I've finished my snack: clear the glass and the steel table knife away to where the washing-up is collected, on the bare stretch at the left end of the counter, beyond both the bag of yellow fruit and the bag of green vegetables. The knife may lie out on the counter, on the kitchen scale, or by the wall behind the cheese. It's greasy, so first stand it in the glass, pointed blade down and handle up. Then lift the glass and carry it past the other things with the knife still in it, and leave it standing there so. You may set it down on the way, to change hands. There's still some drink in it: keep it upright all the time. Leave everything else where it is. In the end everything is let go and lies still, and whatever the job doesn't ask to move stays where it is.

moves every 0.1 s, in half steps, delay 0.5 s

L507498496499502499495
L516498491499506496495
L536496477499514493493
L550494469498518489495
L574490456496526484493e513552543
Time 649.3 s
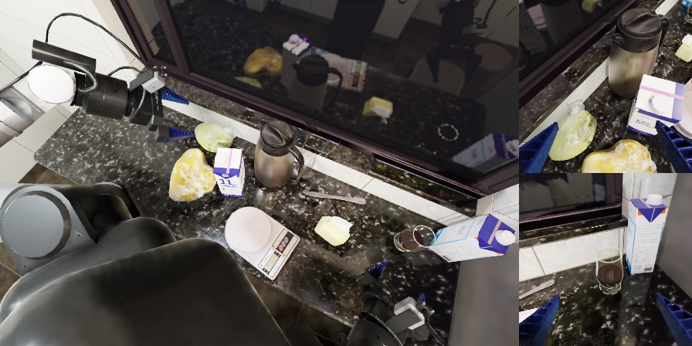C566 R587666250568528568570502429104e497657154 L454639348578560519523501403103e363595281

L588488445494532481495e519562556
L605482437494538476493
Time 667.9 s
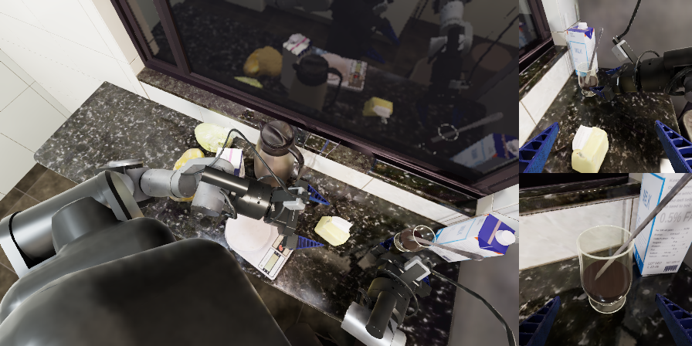C566 R609693270566534567571500430103e523657171 L540653280593528476475500403102e413652306

R527518529
R516512517
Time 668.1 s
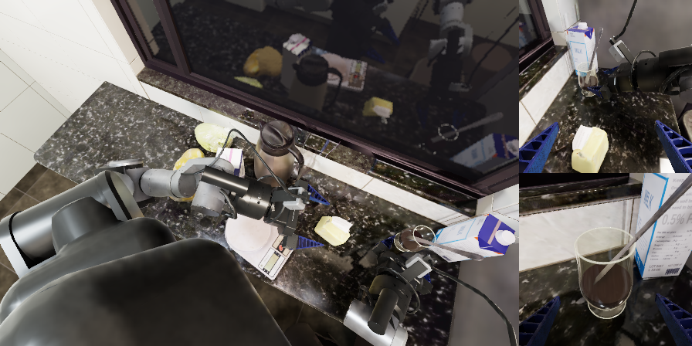C566 R611694272566534567571500430103e525657173 L540653280593528476475500403102e413652306

R507506507500500500460
R501502504500500500460
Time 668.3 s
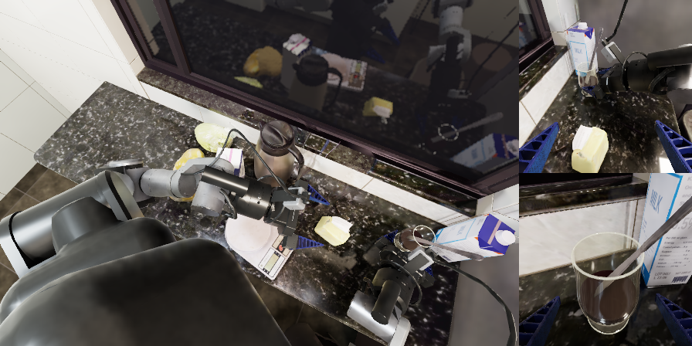C566 R615695276566534567571499430103e528656179 L540653280593528476475500403102e413652306

R499502501500500500460
R500500500500500500460
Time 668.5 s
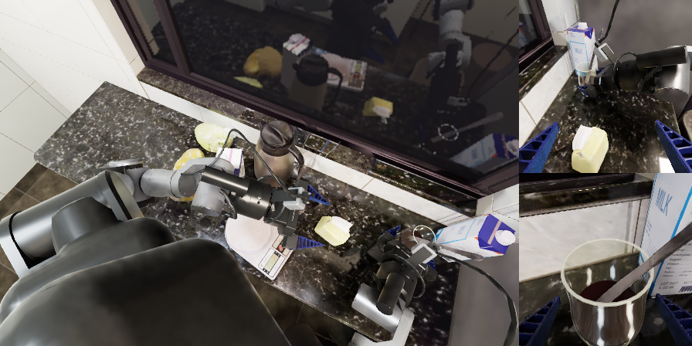C566 R619697280566534567571499430103e530654184 L540653280593528476475500403102e413652306

R500500500500500500460
R500500500500500500460
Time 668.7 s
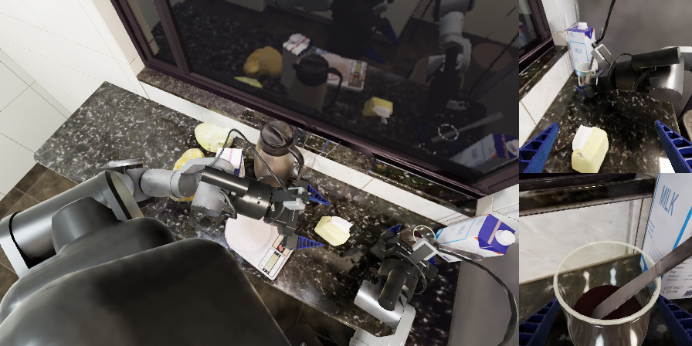C566 R621698281566534567571499430096e532654186 L540653280593528476475500403102e413652306

hold
hold
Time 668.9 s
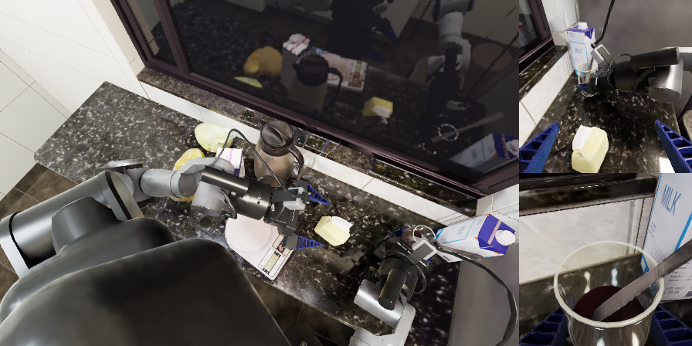C566 R621698281566534567571499430072e532653186 L540653280593528476475500403102e413652306

hold
hold
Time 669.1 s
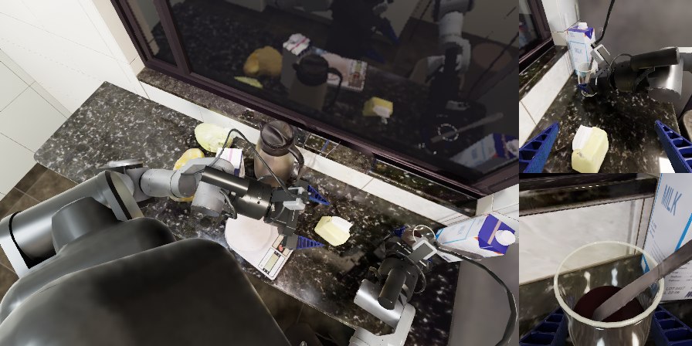C566 R620698281566534567571499430072e532653186 L540653280593528476475500403102e413652306

R500496500
R500492500
R490482495500498500490
R480474494501496499490
R458470490501490499490
R440472485501488499490
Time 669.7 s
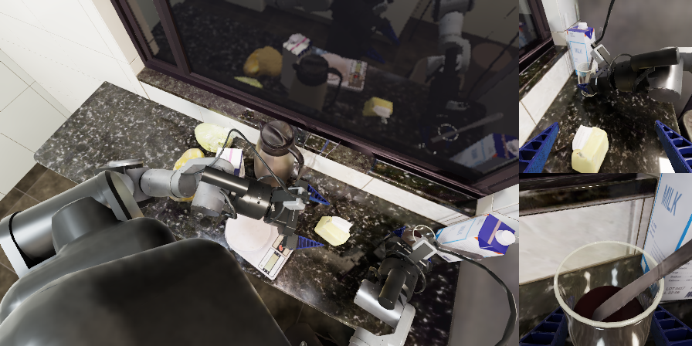C566 R620698281566534567571499430072e532653186 L540653280593528476475500403102e413652306

R414476476500484497490
R395478473501478499490
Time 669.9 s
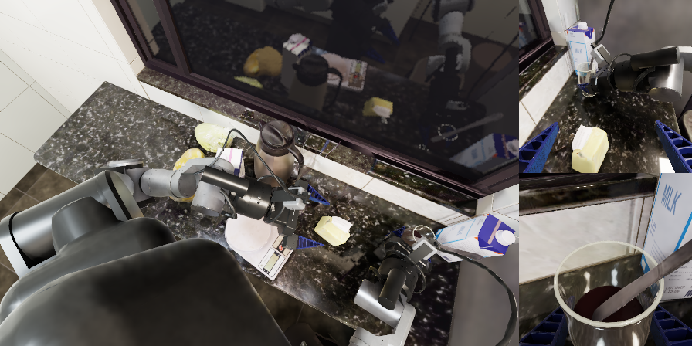C566 R620698281566535566571499430072e532654186 L540653280593528476475500403102e413652306

R379484465501476499490
R372488464501476499490
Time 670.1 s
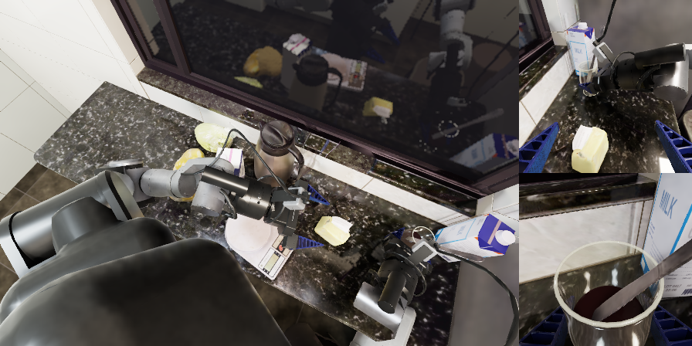C566 R617696280565535568572499431072e531654182 L540653280593528476475500403102e413652306

R367490466501474501490
R369490466503474500490
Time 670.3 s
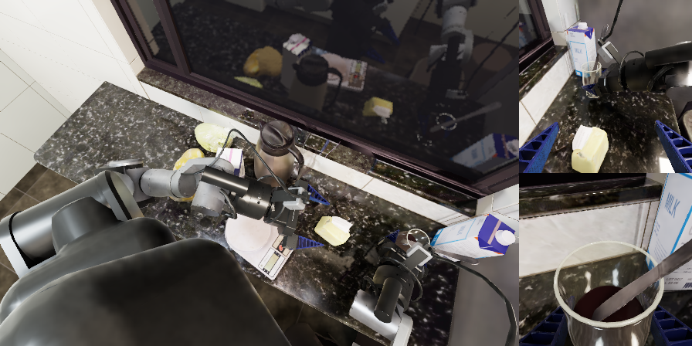C566 R610694277562535571576499434072e529655175 L540653280593528476475500403102e413652306

R375492469503476500490
R381500469501476501490
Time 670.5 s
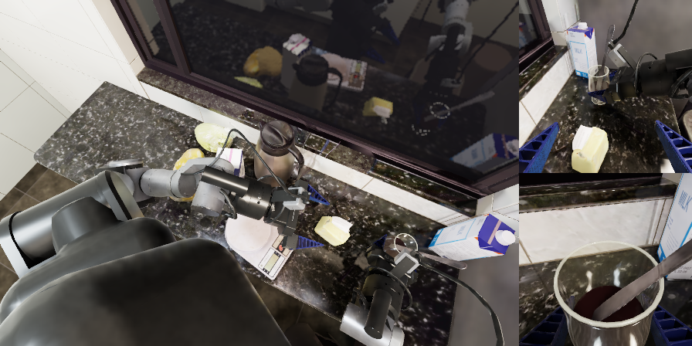C566 R599692274556535575580499441072e525654165 L540653280593528476475500403102e413652306

R403504476501480499490
R419512480501484499490
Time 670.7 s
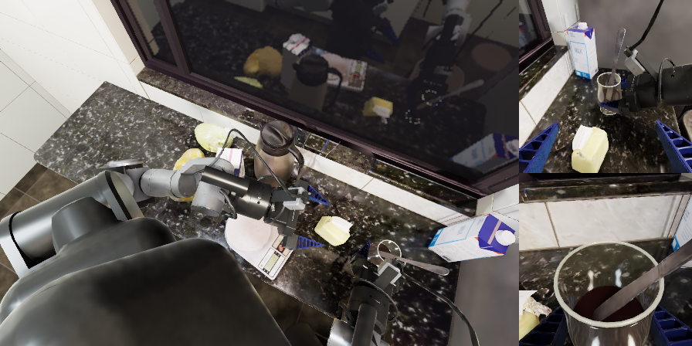C566 R586692270549535580585499448072e521653156 L540653280593528476475500403102e413652306

R444516487501490501490
R462518492501492501490
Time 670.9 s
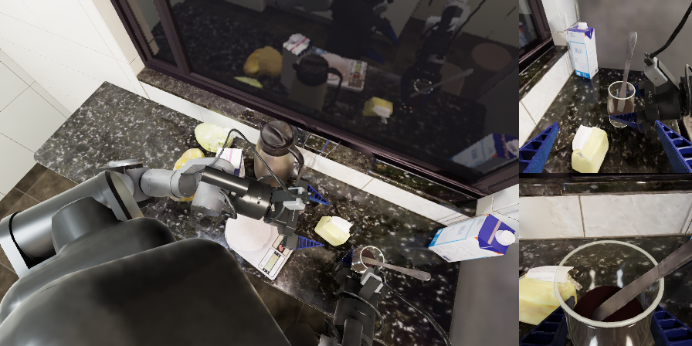C566 R573692266542535584590499456072e517650148 L540653280593528476475500403102e413652306

R483516497
R494516500
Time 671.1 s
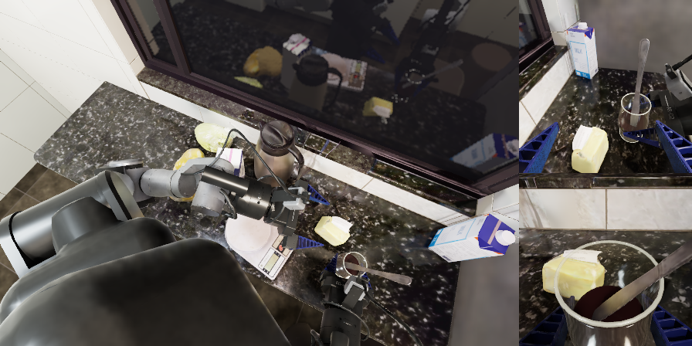C566 R561692263535535587593499463072e514647142 L540653280593528476475500403102e413652306

R499508501
R498500504
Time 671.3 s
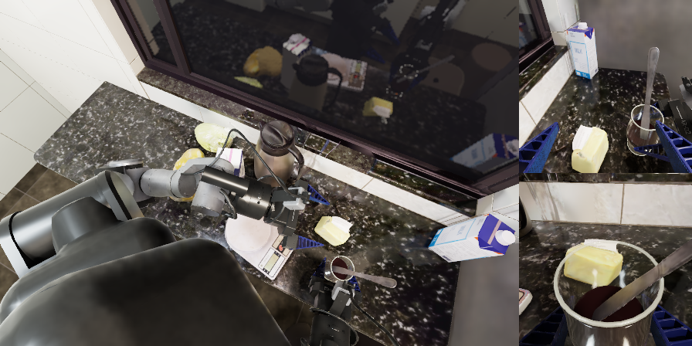C566 R554694261531535589595499468072e512646139 L540653280593528476475500403102e413652306

hold
hold
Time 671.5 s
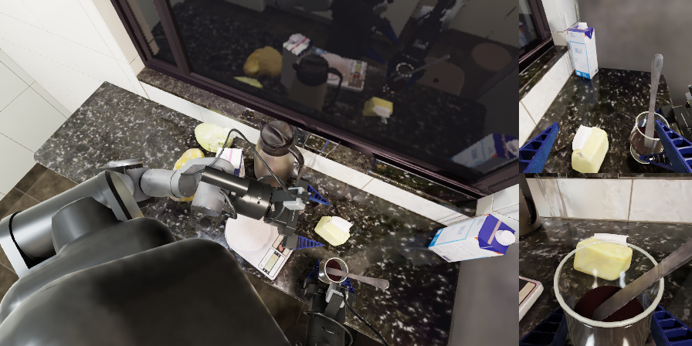C566 R551696260529534589595500470072e511645138 L540653280593528476475500403102e413652306

hold
hold
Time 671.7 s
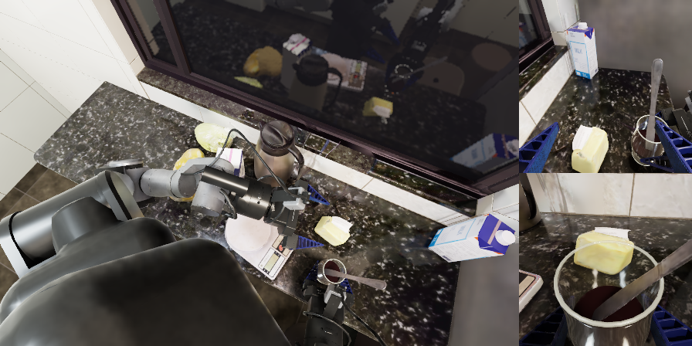C566 R550698260528535589595499470072e511645138 L540653280593528476475500403102e413652306

R499498501500500500516
R500498500500500500516
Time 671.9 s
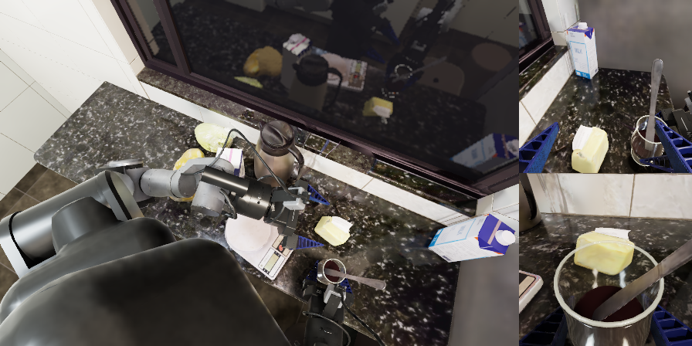C566 R550698260528534590595499470072e511645138 L540653280593528476475500403102e413652306

R500500500500500500513
hold
hold
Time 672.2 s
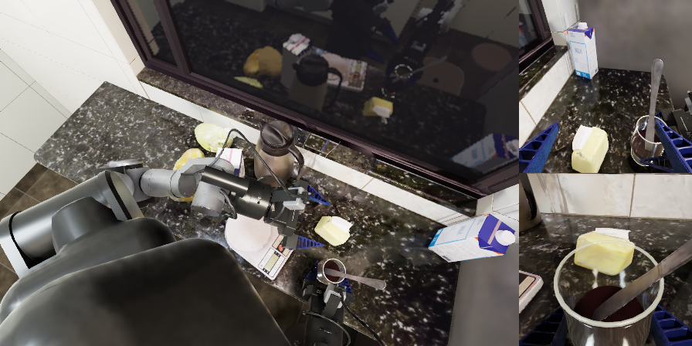C566 R550698260528534590595499470072e511645138 L540653280593528476475500403102e413652306

hold
hold
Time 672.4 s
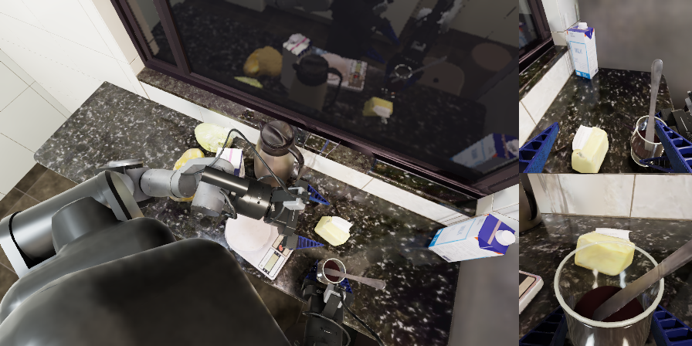C566 R550698260528534590595499470079e511645138 L540653280593528476475500403102e413652306

R500502500500500500517
R500500500500500500517
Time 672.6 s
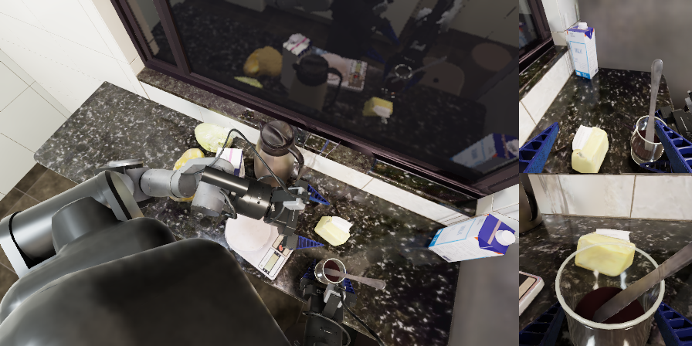C566 R550698260528534590595499470087e511645138 L540653280593528476475500403102e413652306

R500500500500500500509
hold
hold
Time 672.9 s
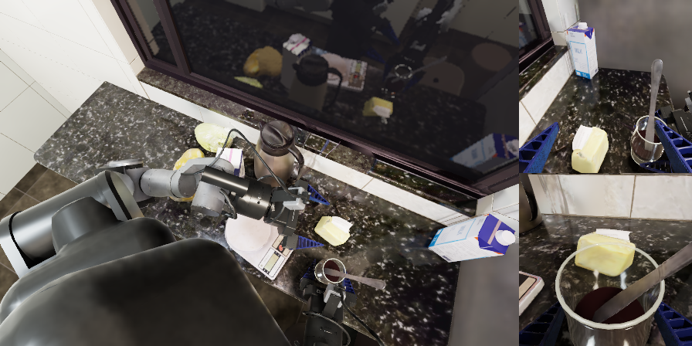C566 R550698260528534590595499470087e511645138 L540653280593528476475500403102e413652306

hold
R497496494 L499508496499502501500
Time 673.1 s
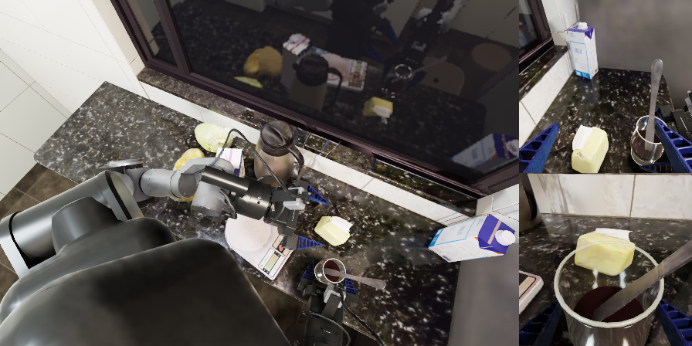C566 R550698260528534590595499470098e511645138 L540653280593528476475500403102e413652306

R496494487 L496516490
R491488467 L491538478500506506500
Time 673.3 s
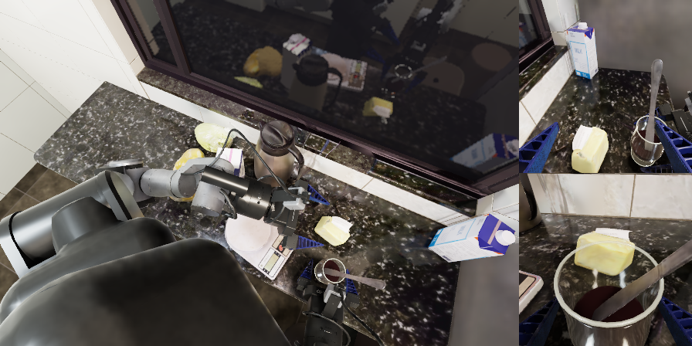C566 R550698260528534590595499470103e511645138 L540653280593528476475500403102e413652306

R487482454 L485552470500508508500
R482478437 L477576461500508508500
R480476423 L472592452498510507500
R477480409 L472604450500510506500
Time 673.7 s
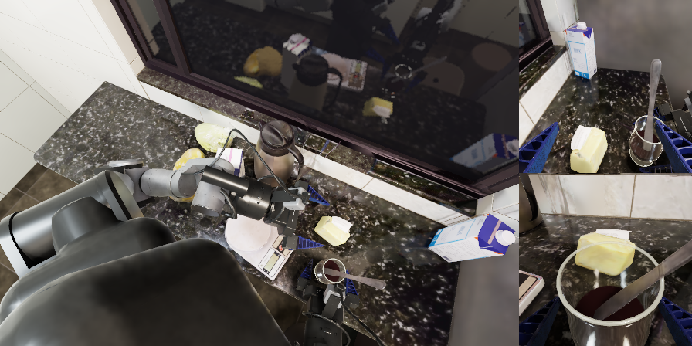C566 R550698259528534590595499470103e511645138 L540654279593528475474500403102e413652306

R478482400 L476602451500510503500e481506474
R482486405 L490592457500506503500
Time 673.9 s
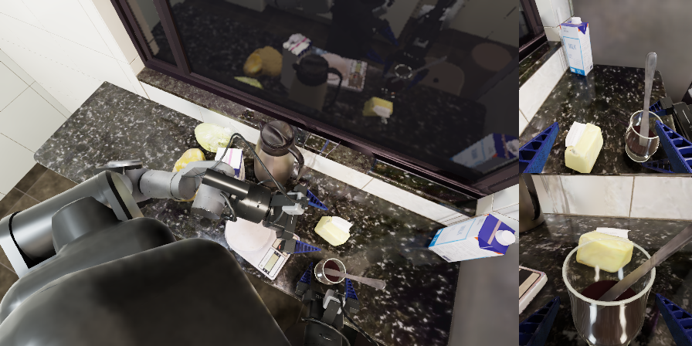C566 R549696256528534590596499470103e510642135 L539658276592529473472499404102e412652305

R486490412 L505580465500504500500
R491494437 L516558471
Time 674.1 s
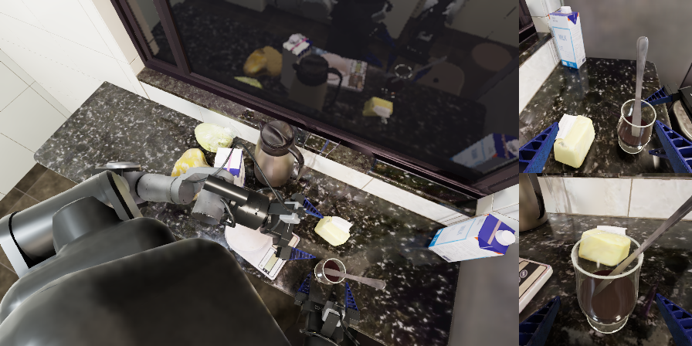C566 R547694249528534590596499471103e507637129 L537665272590531470469499405102e410652304

R494500459 L522544479
R498500480 L520522486
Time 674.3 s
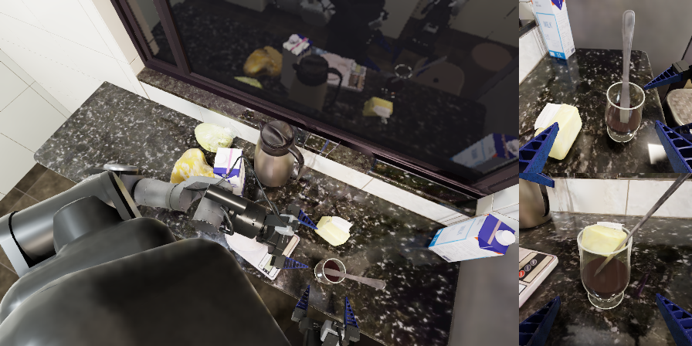C566 R545692239528534590596499471103e504629124 L534675267589532467465499406102e407652302

R500502492 L516514493
L509506497
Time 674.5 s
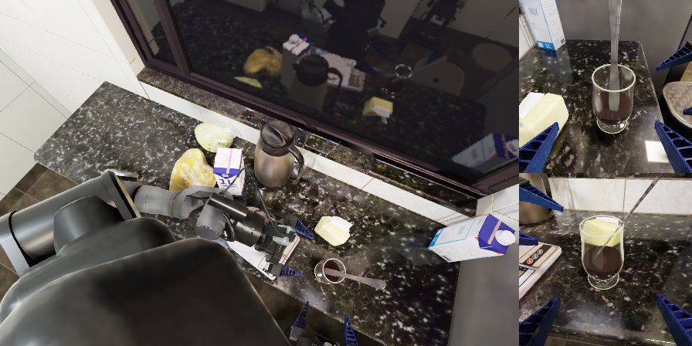C566 R543690230528533590596499471103e502621119 L534684263588532465463499407102e407654299

hold
hold
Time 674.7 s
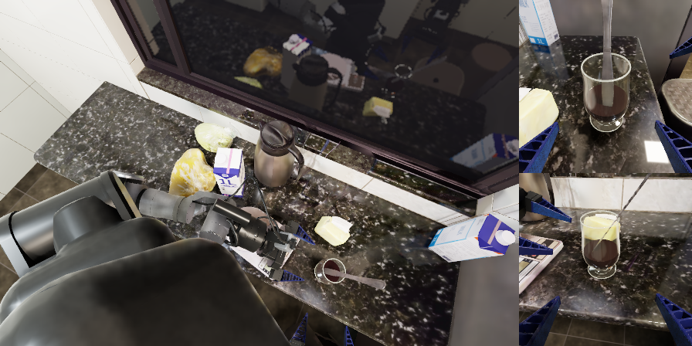C566 R542689224528534590596499471103e501617117 L536689260588532464462499407102e410655298

hold
hold
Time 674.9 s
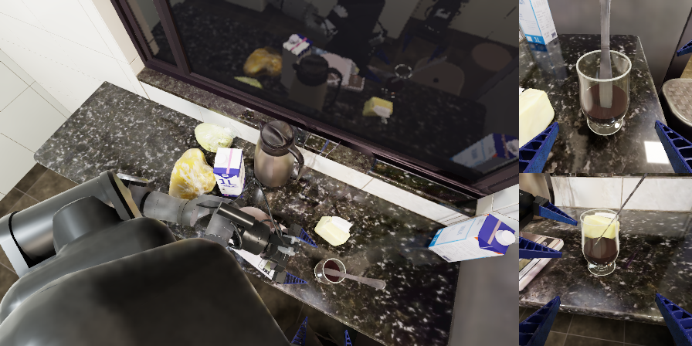C566 R542689223528534590596499470103e500616117 L537691259588532464462499407102e412656297

hold
hold
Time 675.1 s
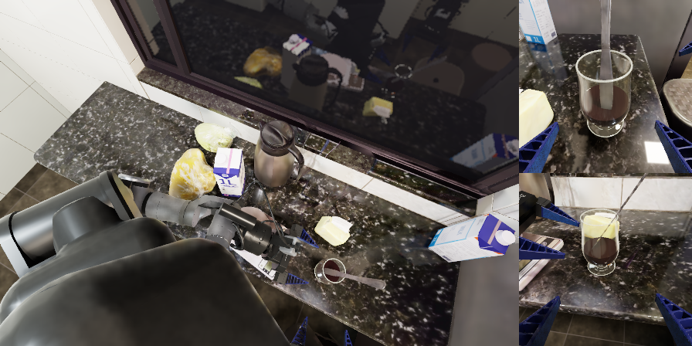C566 R542689223528534590596499470103e500615117 L538692259588532464462499407102e413657297

L510504496
L519508494
L537516487
L554522482501502499500
L557522479
L554522479
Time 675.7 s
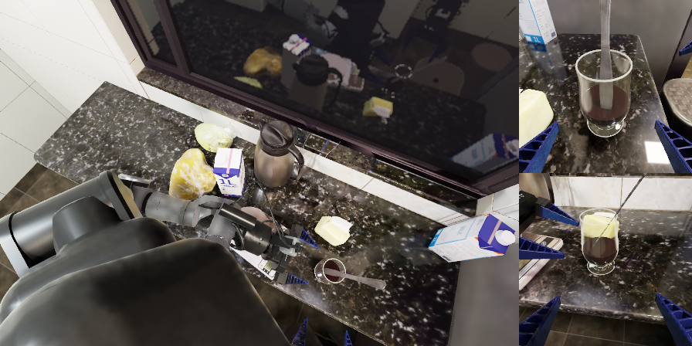C566 R542689223528534590595499470103e500615117 L539692258588532464462499407102e413657297

L539516483e539512477
L524510491
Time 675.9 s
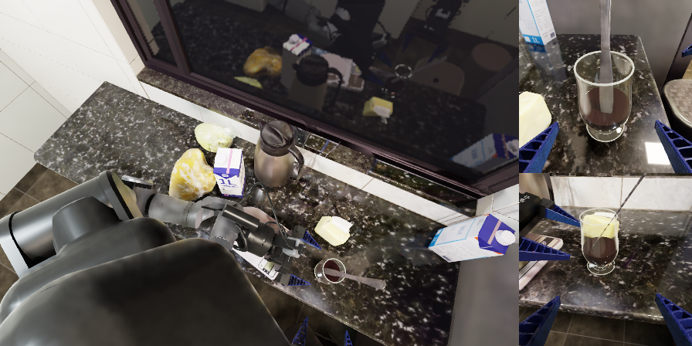C566 R542689223528534590595499470103e500615117 L541693257588532464462499407102e416658296

L511508500500498503460
L504502502501498501460
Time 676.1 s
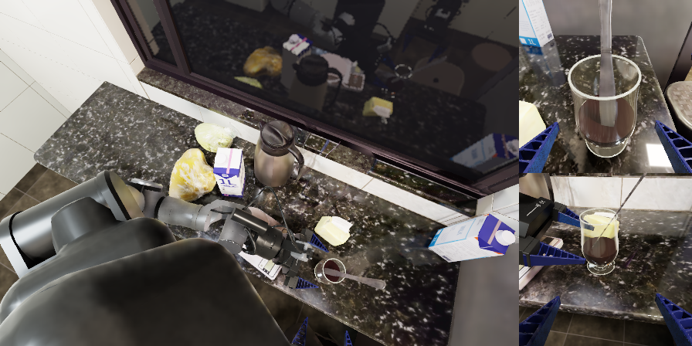C566 R542689223528534590595499470103e500615117 L547695255588531463462500408102e422660294

L499502501500500500460
L499500501500500500460e501498507
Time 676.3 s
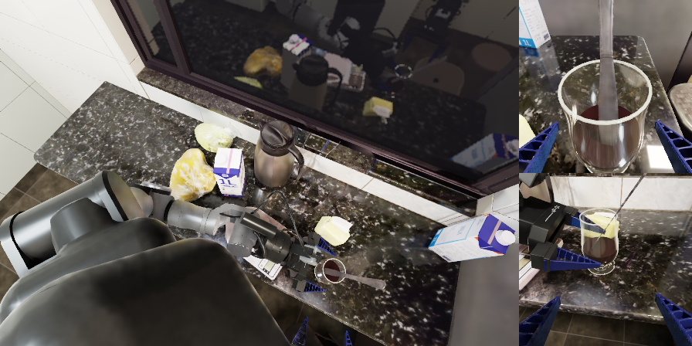C566 R542689223528534590595499470103e500615117 L552697253588531463461500408102e427661293

L500500500500500500460
L500500500500500500460
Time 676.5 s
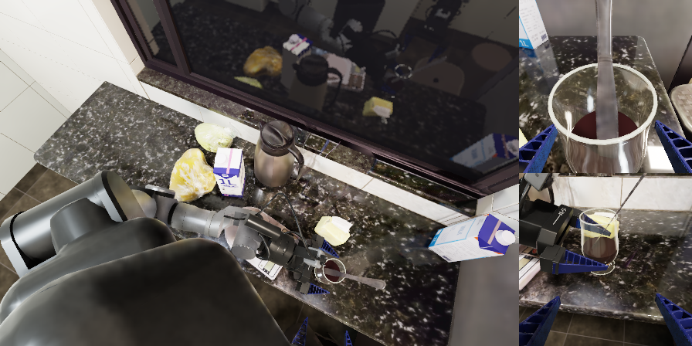C566 R542689223528534590595499470103e500615117 L554698252588532463461500408095e429662291

hold
hold
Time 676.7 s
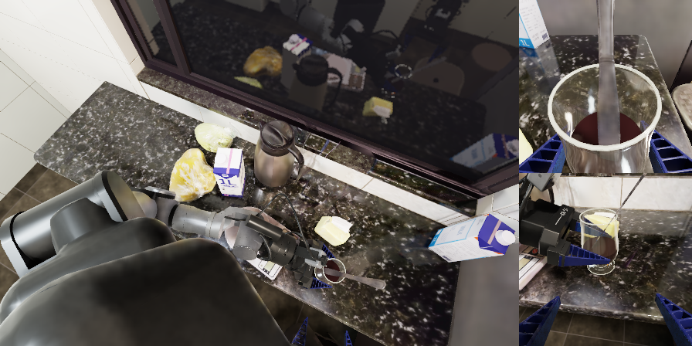C566 R542689223528534590595499470103e500615117 L555698252588532464462501408072e429662290

hold
hold
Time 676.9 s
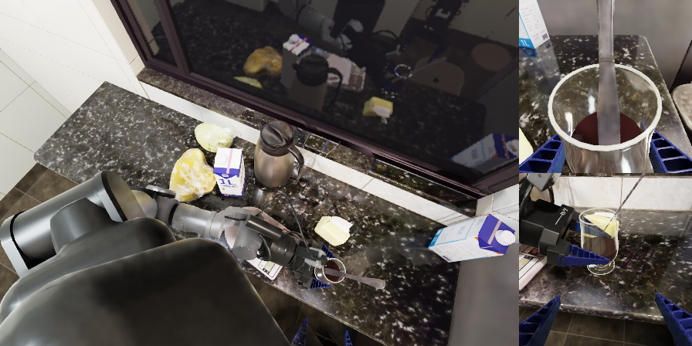C566 R542689223528534590595499470103e500615117 L555698252588532464462501408072e429662291

L500496500
L500492500
